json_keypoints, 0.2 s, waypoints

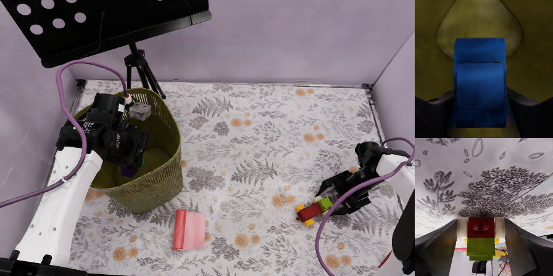R 296 -305 15, -13 23 -96, -89 -46 1, 61. L 347 260 194, 37 -13 -92, -29 -96 2, 31. Camera 45 48 873, 48 2 -87, 3 -100 -1
{"right": {"points": [311.1, -333.4, 130.6, 331.5, -286.9, 14.6, 259.6, -323.7, 15.3]}, "left": {"points": [302.5, 276.4, 304.3, 339.7, 235.8, 194.6, 354.8, 284.8, 193.6]}}

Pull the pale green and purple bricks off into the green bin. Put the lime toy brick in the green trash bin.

{"right": {"points": [311.0, -333.4, 130.5, 313.2, -296.1, 14.7, 277.7, -314.4, 15.1]}, "left": {"points": [311.2, 280.7, 250.5, 337.2, 257.5, 135.2, 342.9, 276.7, 134.4]}}
